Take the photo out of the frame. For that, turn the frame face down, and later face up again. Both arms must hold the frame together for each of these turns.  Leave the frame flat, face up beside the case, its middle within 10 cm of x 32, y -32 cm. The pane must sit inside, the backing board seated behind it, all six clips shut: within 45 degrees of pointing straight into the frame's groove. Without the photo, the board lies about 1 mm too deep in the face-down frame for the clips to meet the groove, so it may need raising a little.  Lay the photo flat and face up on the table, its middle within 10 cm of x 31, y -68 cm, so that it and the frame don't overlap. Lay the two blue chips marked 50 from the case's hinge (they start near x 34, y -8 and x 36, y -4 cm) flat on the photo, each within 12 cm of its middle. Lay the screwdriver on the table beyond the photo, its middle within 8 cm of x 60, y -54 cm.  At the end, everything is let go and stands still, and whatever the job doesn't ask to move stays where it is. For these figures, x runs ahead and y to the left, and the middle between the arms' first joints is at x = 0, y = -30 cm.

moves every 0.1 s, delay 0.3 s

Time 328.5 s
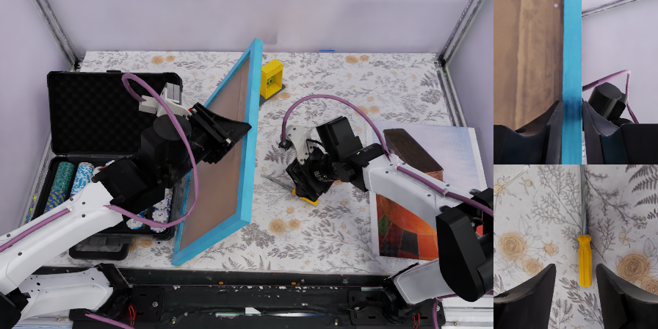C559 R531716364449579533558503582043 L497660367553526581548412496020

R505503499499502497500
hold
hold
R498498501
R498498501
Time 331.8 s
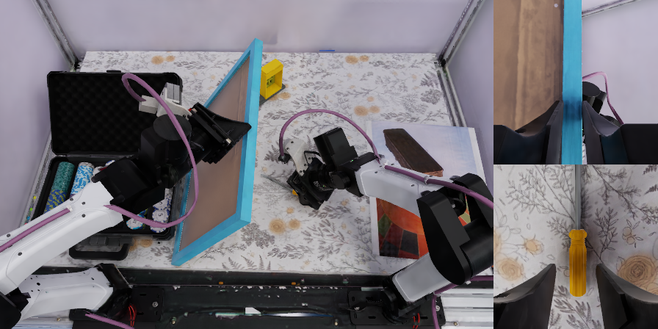C559 R534728364452582530554500584043 L497660367553526581548412497020

R501503499
R501506499
R501506499
R501507500
R501507501
R501506501
R501504501500501500460
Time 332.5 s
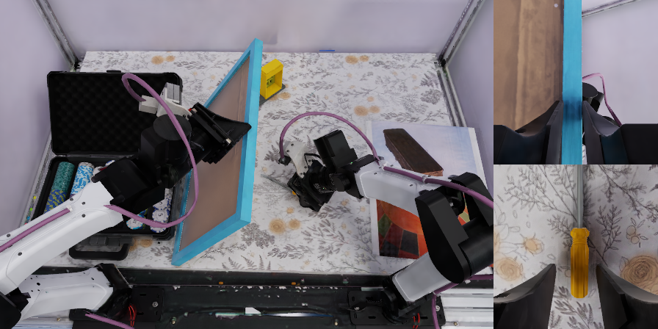C559 R534730363452583530554501584043 L497660367553526581548412497020

R500501501500501500460
R500500501500501500471
R500500500500501500484
R500500500500501500484
R500500500500501500484
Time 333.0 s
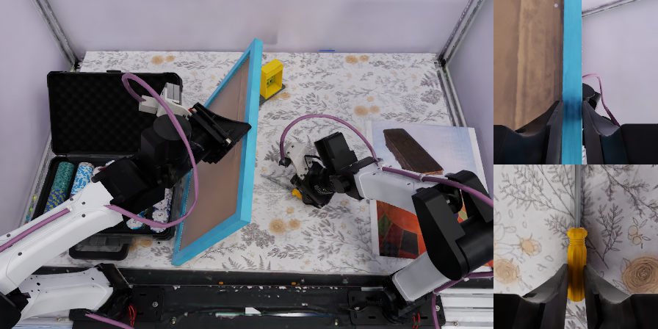C559 R534731363452582530554501584017 L497660367553526581548412497020

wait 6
R505486500
R510473501
R517462503500502499490
R521452508501503500490
R527457515502505501490 L511505500500500504490
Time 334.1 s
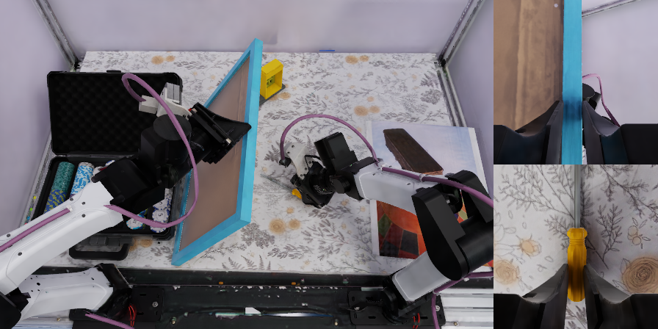C559 R535731363453583530555502583017 L497660367553526581548412497020

R533468515501508500490 L523510500500500509490
R537480514500510500490 L534517500500500513490
R537484515500510500490 L538518500501499515490
R535482519502510501490 L535518501502497514490
R535480523503510501490 L533517502502496514490
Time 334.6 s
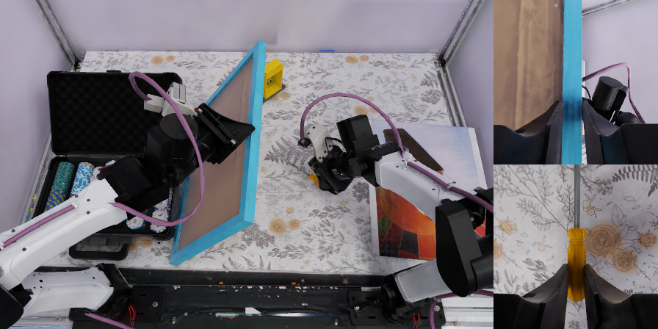C559 R547720368458583536566501575017 L503664367552531579556417496020

R534480524503510501490 L531517503503496514490
R534482524502511501490 L530517504503496513490
R533486525501511501490 L528516505504495513490
R533489526500511501490 L528515505504495512490
R529491531500511501490 L528515505505495512490
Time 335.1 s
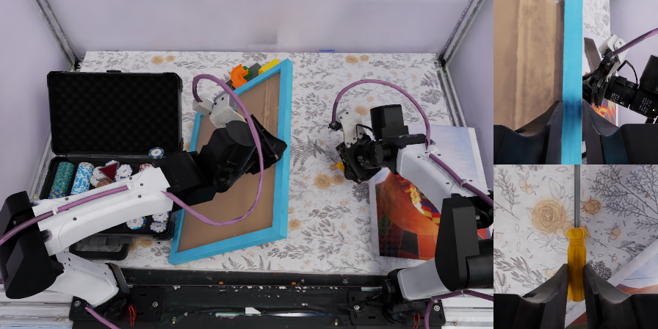C559 R563717375466583545580500560017 L517676365546544578573432495020

R526491536501512501490 L528514505506496511490
R519492541501513501490 L527513504506497511490
R515494545502515500490 L527512505506497510490
R509494550503516499490 L527511505507497510490
R505495553504517499490 L528511505507497510490
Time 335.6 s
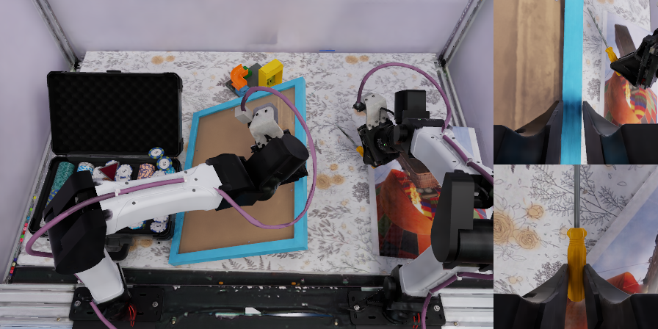C559 R575717385473583548588502547017 L527691365534554577587451496020

R501494555504517499490 L527511504508498509490
R497494556505517499490 L528510504508498509490
R494494555505514499490 L526510504509498508490
R494495554505511499490 L527510504509498508490
R494495554504507499490 L525510504509499507490
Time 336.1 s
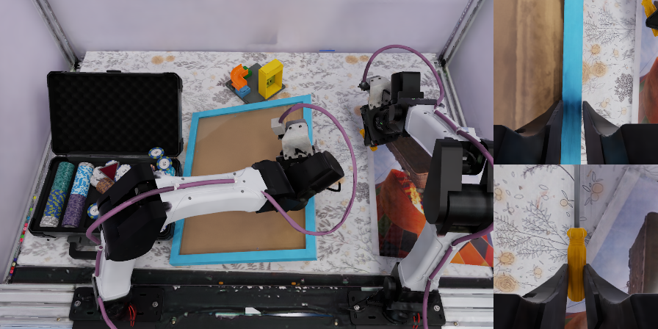C559 R577720402482584551596502529017 L534707365520561577596473496020

R495495554504505499490 L525510504509499507490
R493496551503502498490 L523506503509500506490
R493497545 L522502503509500504490
R494497529 L520491502509500500490
R494499524 L519485502509500498490
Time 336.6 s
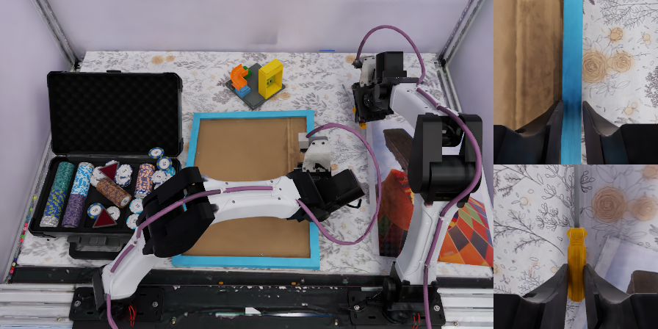C559 R575722422487582555598502521017 L538723366507564577600494496020

R495500519 L519484502509500497490
R495500523 L518487502509500498490
R495500519 L517489502509501498490
R495502512 L516492501508501498490
R496502508 L516494501508501498490
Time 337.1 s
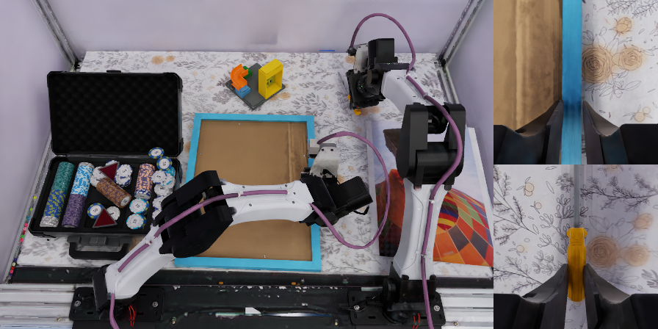C559 R574724433487582556598501521017 L540727366503563577600501495020

R496501507 L516496501508501499490
R496501509 L515499501507501499490
R496500510 L514501500507501500490
R496497510 L513502499506501500490
R496495511503500499490 L513501499506501500490
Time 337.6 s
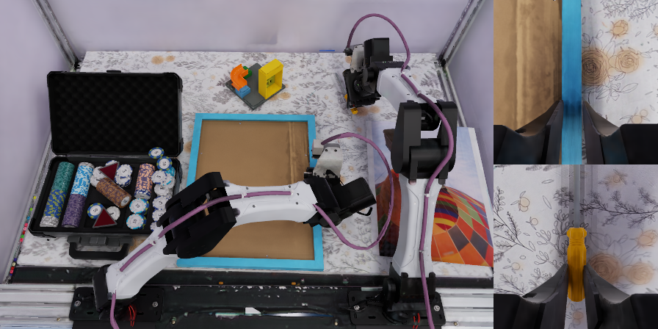C559 R574729435487583554598502521017 L541727366502562579600502495020

R496493513503500499490 L512502498505501499490
R496493513503500499490 L511502498504501499490
R496492511503500499490 L511502497504501499490
R496492507 L511502497504502499490
R496492506 L510502497504502498490
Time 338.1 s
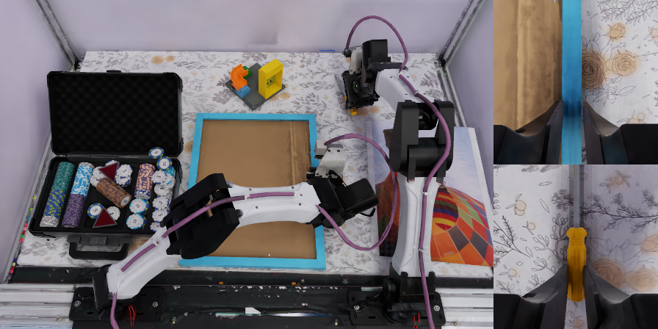C559 R573731437487583554598502520017 L541727367501560580600503496020

R496492506 L509502497502502498490
R496492506 L508502497501501497490
R497492506 L507502497
R498494505 L506502498
R500498502 L505502498499501497490
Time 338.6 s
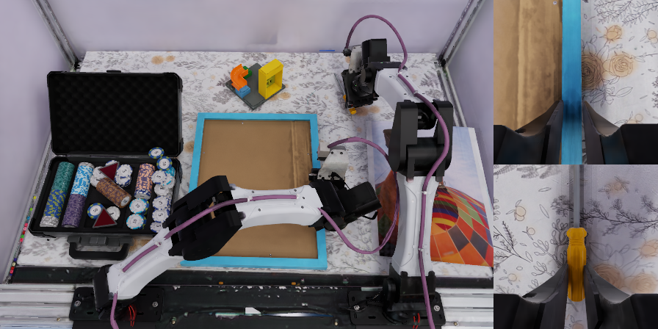C559 R573730437487583554598502520017 L542726367501557582600505496020

R502501499 L504502498498501497490
R502503498 L503502498498501498490
R501502498 L502502498498501498490
R501502498 L502502498
R501501498 L501502498
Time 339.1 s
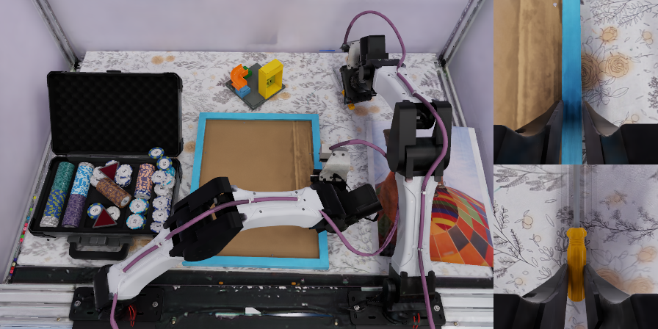C559 R572728439488582556598500520017 L543726367502556583600504495020

L500501498
L500501498
L500501498
L500501498
L499501498
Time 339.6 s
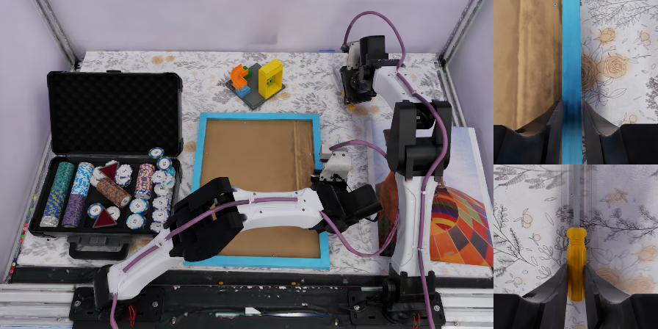C559 R572728439488582555598501520017 L544726367502555584600503495020

L499501498
L499501498
L500501498
R501504500 L500501498497500500520
R500507500 L499501498497500500520
R500509500 L499501498497500500519
R500512500 L493501499498499503500
R500512500 L492491499499499504500
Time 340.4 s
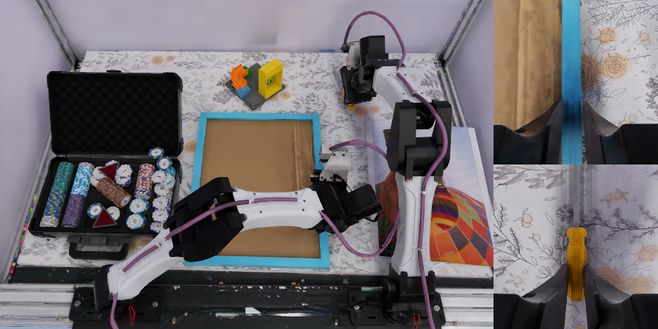C559 R572728439488582555598501520017 L546727367505556583600500494037

R500511500 L492481499499499504500
R500508501501500500529 L489469500499499503500
R500506502501500500529 L487458501501498503500
R500505502501500500526 L477453506502496502500
R500505501 L468448511502494502500
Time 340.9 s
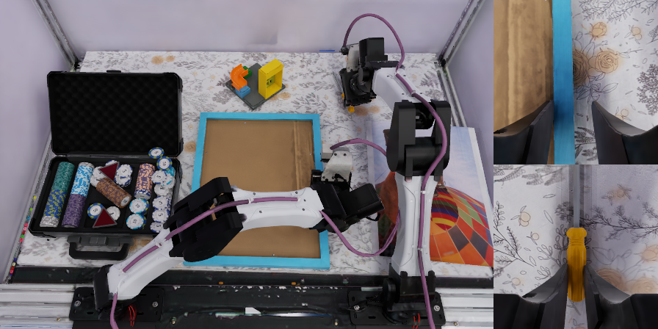C559 R572730438488583554598501520018 L545727365505559580600501493038

R500491497 L461444516503491500500
R500477493 L453445520503489501500
R502463487 L447452523502488502500
R504451482500501500500 L444457523501488503500
R509447475498509502500 L443460521501488504500
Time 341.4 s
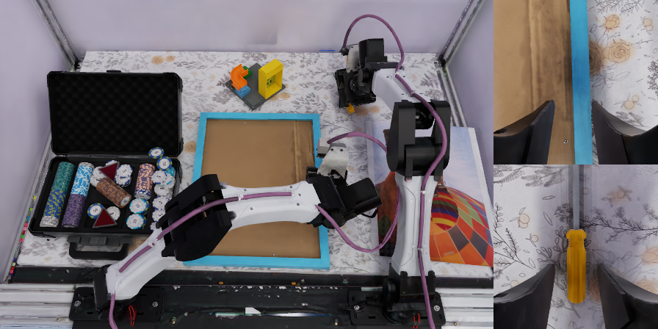C559 R572731438488583555598501520045 L539719364502564577600504494038

R512448472497516504500 L444459519501489503500
R517460467494522506500 L444462519502489503500
R522474464492526506500 L443465518502489503500
R524483461490528506500 L443469519502489503505
R524485461490529506500 L443473518501489503505
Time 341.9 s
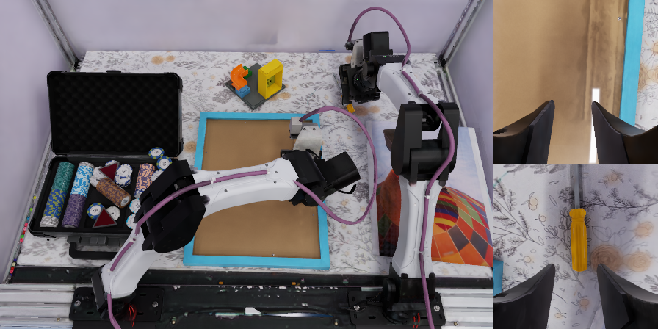C559 R573720433490584554599504512045 L522712369491568573600508505038

R523482462492529506500 L443476518501490503505
R523479463493529506500 L443477518501490503500
R523478463494529505506 L443477517501491503500
R523478464495529504506 L444477517502491503500
R522480462494530504508 L444477517501492503500
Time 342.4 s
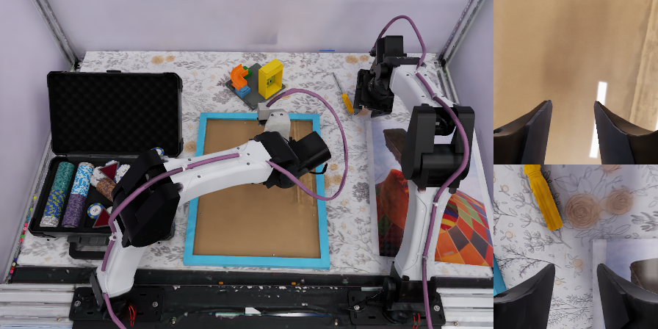C559 R581721420500590544597511479045 L505710374482572567598511515044

R522481462494530504500 L444478517501492503500
R523482462494530503505 L445479517501493503500
R523483461494530503500 L444480516501493503500
R523484460494530502505 L446480516501493503505
R522484460494530502500 L447480517502494503505
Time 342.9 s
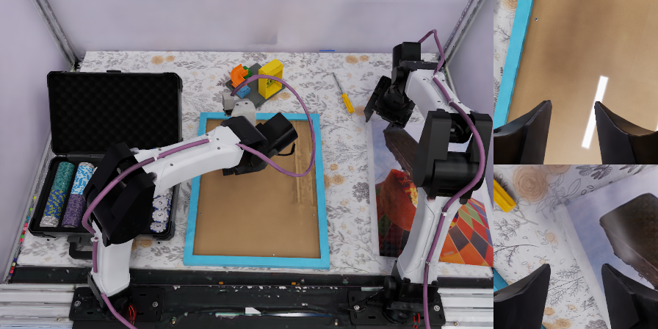C559 R588719410507593536585513450054 L490709378475576560596512525044

R522484460494530501506 L447480518502494503500
R522484459494530501500 L447482516501494503500
R522486459494530500505 L447481517502494502500
R522487458494530500500 L447482516502494502500
R522491458494530500505 L447485516502494502500
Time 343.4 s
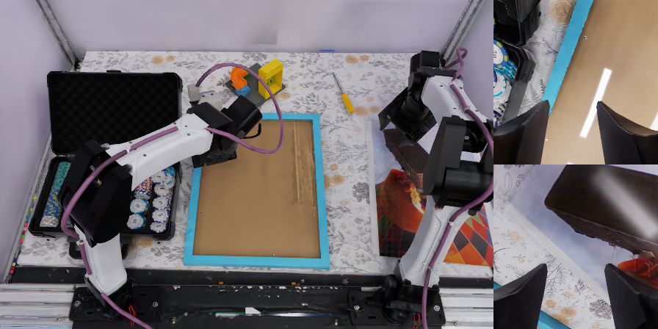C559 R596718397514596525560512421062 L470709382469580551593515534049

R521494457493530499500 L448487516502495502500
R521498457493530499506 L449492516502495503500
R520500458493530498500 L450494515502496503500
R514497468495522498500 L463491513504498503500
R512497471495521497500 L466490513505500503500
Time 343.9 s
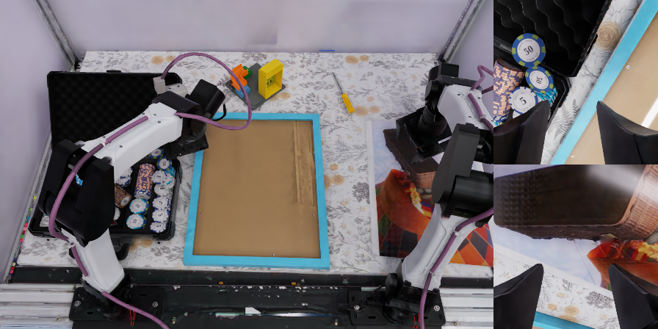C559 R604719386519597513529507405069 L453710386466583543590515542049

R510498474496519497500 L469489513506501504500
R511499473496518497500 L467489513507501504500
R510497476496514497500 L470487512507500504500
R510495480498511497500 L478485511507500504500
R509494482498507497500 L486481510508500504500
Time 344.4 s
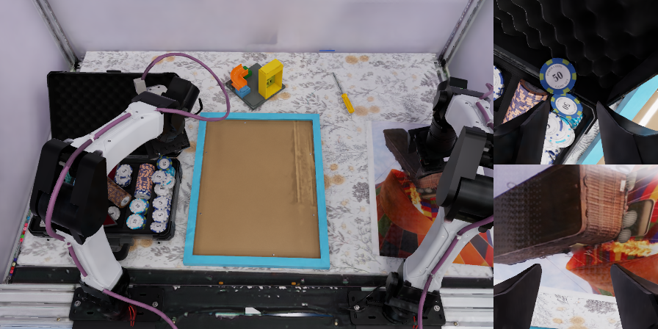C559 R607724377521598503504502400071 L444714388466585540589516543049

R509495481498506497500 L488481509507500505500
R509494484499505497500 L487481507507499505500
R508494485499504496500 L487482506506499505500
R508494486500504496500 L487483506506499505500
R508494486500504496500 L488488505505498505500
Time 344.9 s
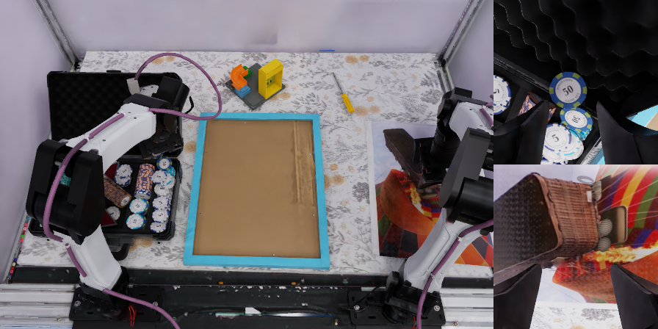C559 R610726373521598498495499400071 L441715389467585541590515542049

R508493487500503497500 L491494504503498504500
R508491490499503497500 L495499502
R506490492499502497500 L498501500
R504489493499501497500
R504489493499501497500 L500502500
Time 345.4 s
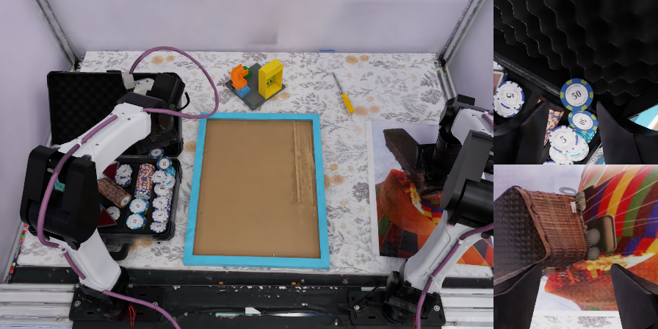C559 R611728370522598498492499400071 L438710391463581546589516543049

R504489493499501497500 L501502499
R504489493499501497500 L501502499
R503490493 L501502499
R502493493 L501502499
R501497494 L501502499
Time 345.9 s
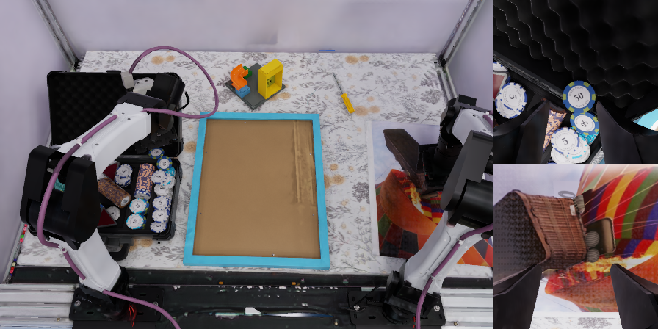C559 R612727370523597498492500400071 L438710391462580546588516544049

R500500495 L501502499
R499501497 L501502499
hold
hold
hold
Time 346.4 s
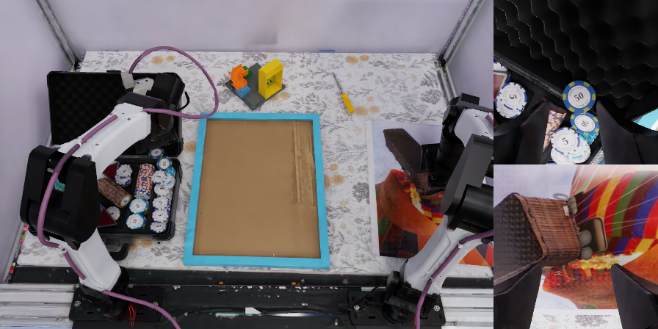C559 R612725368524597497491499400071 L438710391462580546588516544049

hold
R500509501
R499517501
R499521501
R500523502
R501521504
R501521504
R500518503
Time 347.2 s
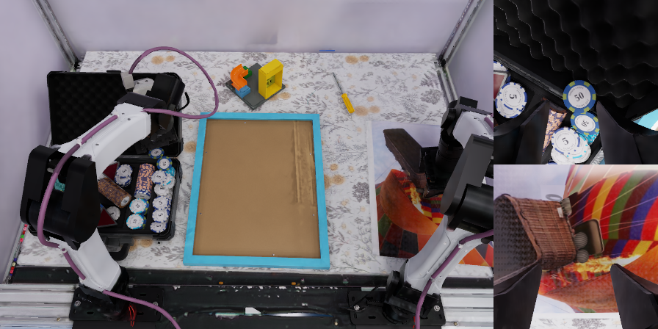C559 R612728367524597497491499400071 L438710391462580546588516544049

R500515502
R494512503
R488511503499498501500
R482511503499497501500
R478511504499496501500
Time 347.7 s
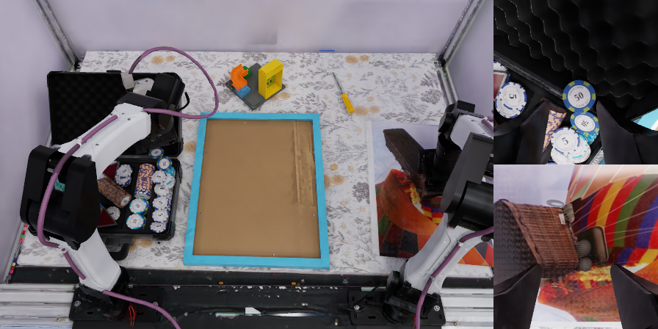C559 R612730368525597498491500400071 L438710391463581546588516544049

R476510504499495501500
R477508505500496500500
R479507504500496500500
R480507503500497500500
R481507502500497501500
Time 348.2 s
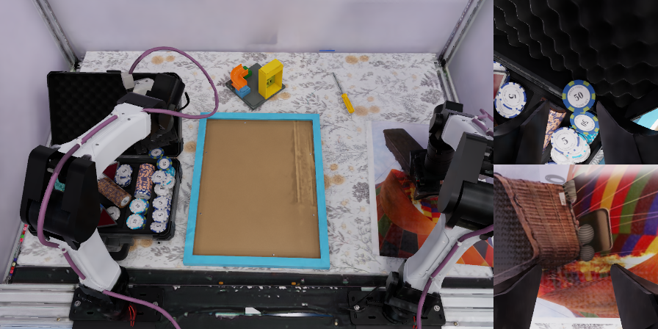C559 R606731369525597498494499400071 L438710391463581546589516544049

R485507500499497502500
R485507500499497502500
R484507499499497502500
R482507500499496502500
R481507499499496502500
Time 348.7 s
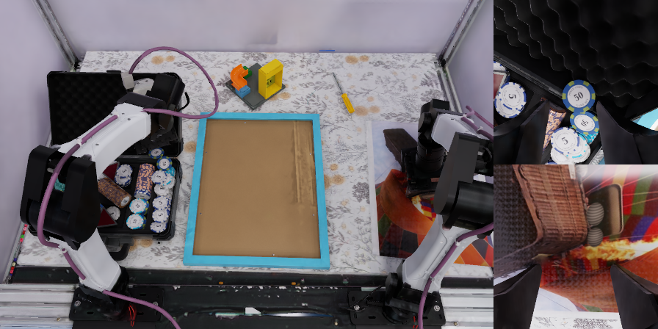C559 R603732370526597499496500400071 L438710391463581546589516544049

R484506498499497502500
R487507498499498503500
R489507498499498503500
R490507497499498503500
R490506497499498503500
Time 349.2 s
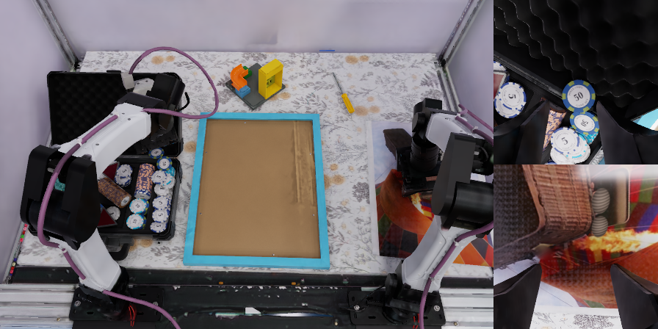C559 R600732371527596499498500400071 L438710391463581546588516544049

R490506498499498503500
R490506498499498503500
R491507498499498503500
R493506498499499503500
R493506498499499503500
R494506498499499503500
R494506498498499503500
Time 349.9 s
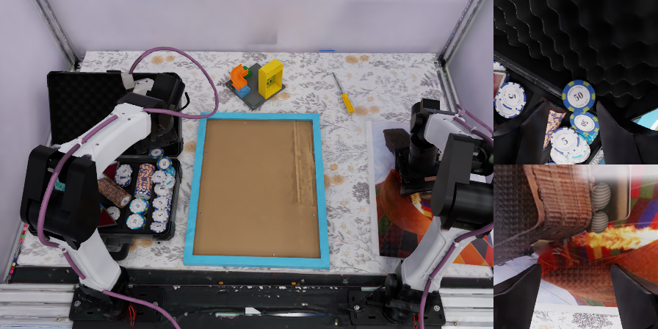C559 R599732371527596500499500400071 L438710391463581546588516544049

R494506498
R495506498
R495506498
R495506498
R495506498
R495506498
R495506498
R495506498
R495506498
R495506498
R495499498 L500504502505501500500
R496492498 L501507504510502501500
R496480498 L501510505510502501500
R496471499 L502500510511501500500
R501467501 L502497508507502501500
R505463505503501498500 L502495508506502501500
R507463506504501497500 L502494508506502501500
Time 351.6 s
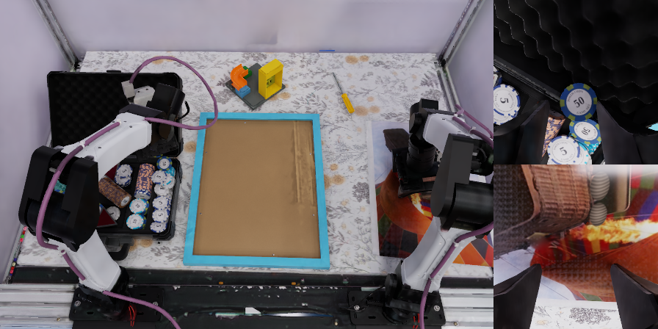C559 R596731370523597497500497400071 L437717390463579548588514545049

R507463506504501497500 L502495506505502501500
R507465508505501497500 L501495506504502502500
R507468507504501497500 L501494506504502502500
R507470506504501497500 L501494506504502502500
R508470507505501496500 L501496505503502502500
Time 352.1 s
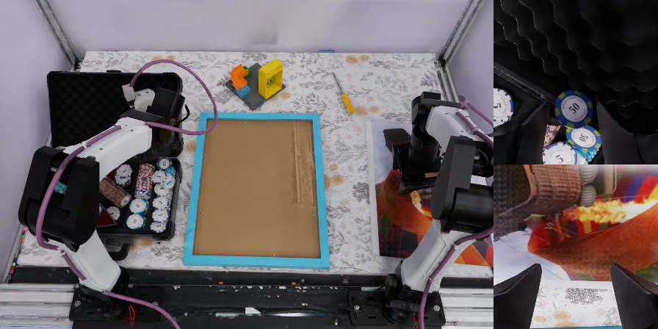C559 R596724369522598496500496400071 L438718391464579550588513545049

R508473507505501496500 L501496504503502502500
R508475507505501496500 L501498504503501502500
R508478508505501496500 L501499504503501502500
R508479508506501496500 L501499504503502502500
R508479509506501496500 L501499504503502501500
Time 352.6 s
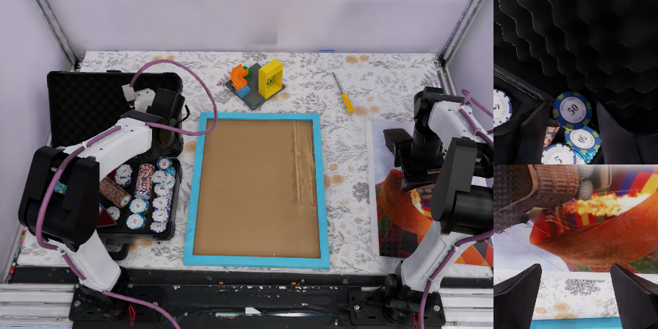C559 R596721369521598494500494400071 L438718391464578551589512545049

R508480509506501496500 L501499504503501501500
R508481508506501496500 L501499504
R507488505503501497500 L501499504
R506496500 L501499504
R505501499 L501499504
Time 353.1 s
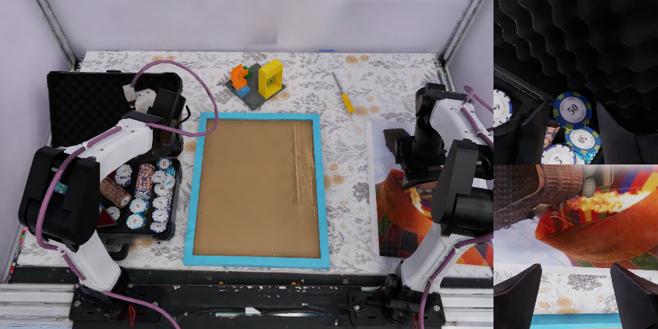C559 R596717371522597499500499400071 L438718391463578551588513545049

R504503498 L501499504
R503503499 L501499504
R502503500 L501499504
R501503500 L501499504
R500503500 L501499504
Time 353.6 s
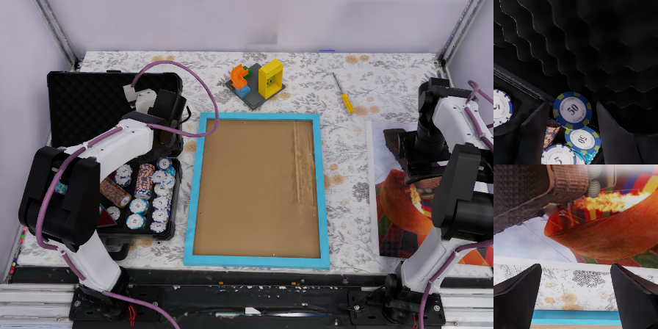C559 R597715371524597500500500400071 L438718391463577551588513545049

R500503500 L501499504
R500503500 L501499504
R500503500 L501499504
R500502500 L501499504
L501499504
L501499504
L501499504
L501499504502501500494
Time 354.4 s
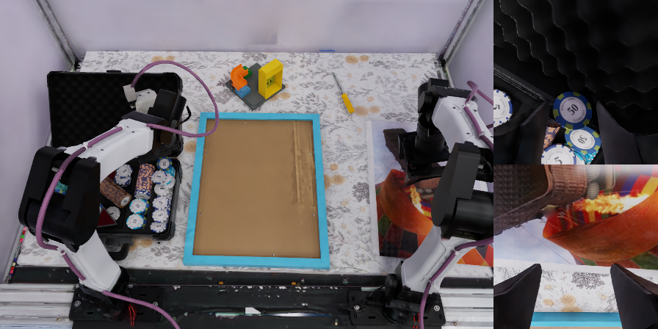C559 R597716371525597499500499400071 L438718391463577551588513545049

L501499504502501500494
L501499504502501500488
L502499505502502499488
L503499506502502499488
L504500506502502498488
L505500506502502498488
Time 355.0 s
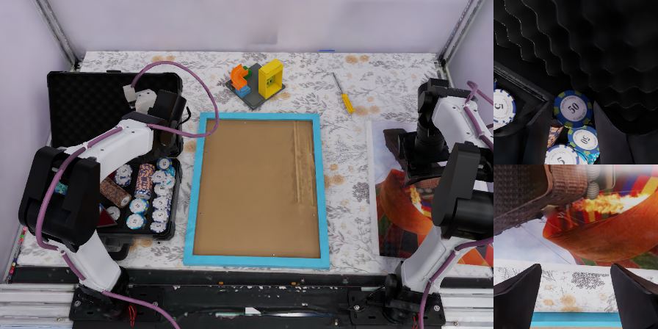C559 R597716371525597499500499400071 L437718391461577551588515545040

L505500506502502498494
L505501506502502498494
L505501506502502498494
L505501506502502498504
L505500506502502498500
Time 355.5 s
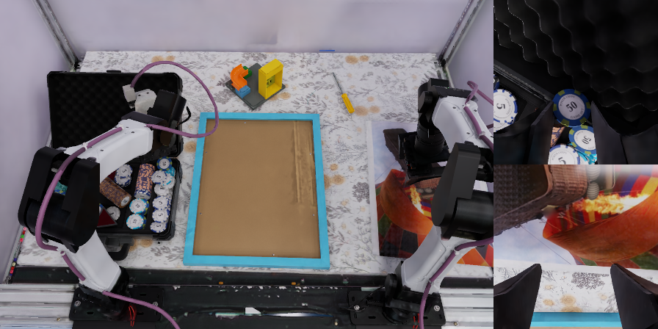C559 R597716371525597499500499400071 L437718391461576551588515545037

L505500506502502498500
L505501506502502498500
L505501506502502498500
L505501506502502498500
L505500506502502498500
L505500506502502498500
L505500506502502498500
L505501506502502498500
L505500506502502498500
L505500506502502498500
R501490505503493500500 L505488503502502498500
R501479510506486500500 L505476501502502498500
R502469515509479500500 L507463498502502498500
R501461517511475500500 L510450495502502498500
R501457519512473499506 L520447492502502499500
R501456520513472498506 L530452488502503499500
R502459522513472497506 L538467484501507499500
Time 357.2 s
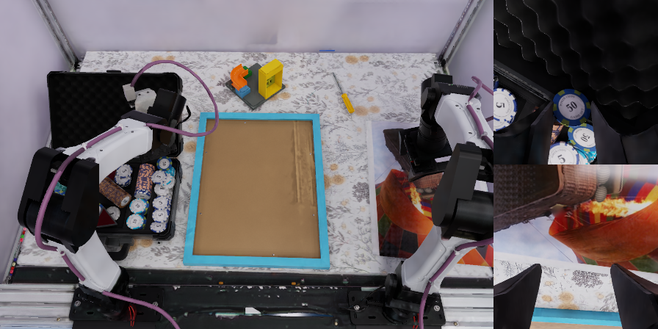C559 R599712374524597505513502401071 L438715391462577551588514545037

R503462523513472496500 L539479482501509499500
R505464527513472495500 L538483485503511498500
R506464531515472493500 L540481488504513497500
R507464534516472492500 L542481489505514496500
R508467535516472491500 L544483491506515496500
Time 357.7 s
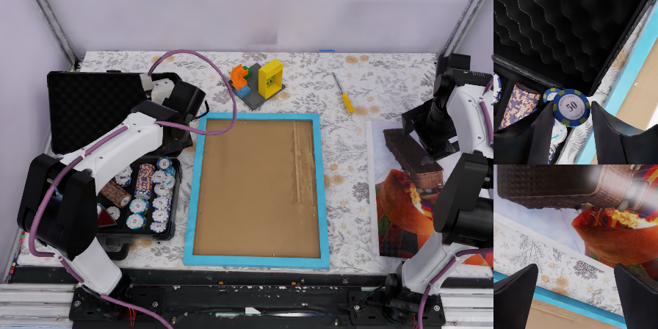C559 R601700380523595522541511409079 L453707388471577557594511533037

R509467537516472490505 L545484492506516495500
R510468539516473489505 L545484492506517496500
R510469540515473488505 L545485492506517496500
R510471540515473487500 L546485492506518496500
R510473540514474486500 L546486493506518496500
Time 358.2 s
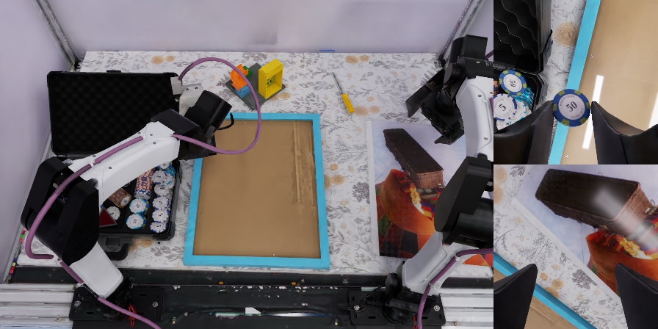C559 R604691389522590538564516425082 L468705385484576563598506517037

R510473540515474485500 L546488493506518496500
R510470541516475484500 L547490493506518496500
R510469541516476483500 L548492493506519497500
R510467542517476482500 L549495492505519497500
R510467542517477481500 L549497492505519497500
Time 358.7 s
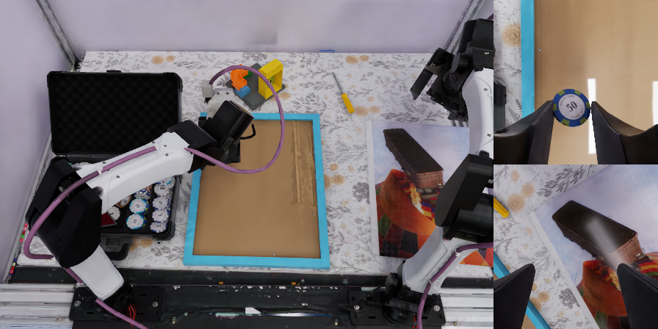C559 R609683399521581555585512450085 L487703381505572569600499494037

R507473534514482485500 L550496491506519497500
R504478526512488490500 L552495491506520496500
R502482520510492494500 L551494492507519496500
R500484517509494496500 L552493492507519495500
R500485515508495498500 L553492492507519495500
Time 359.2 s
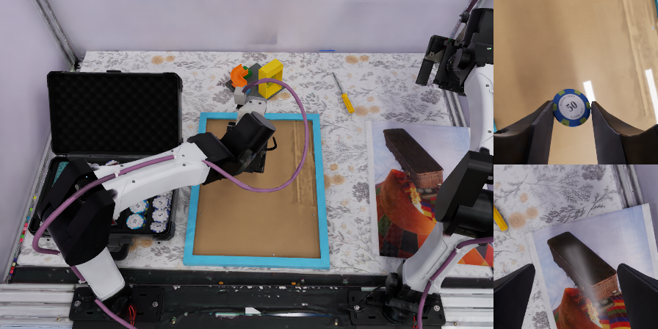C559 R612677408522572566595500469085 L504704377523569569596497471037

R500486515508496498500 L554489492508520494500
R500487513507497499500 L556487492508520493500
R500491510506498499500 L558483493509520492500
R500494506504499499500 L559479494509520491500
R500497503 L561478494510520491500
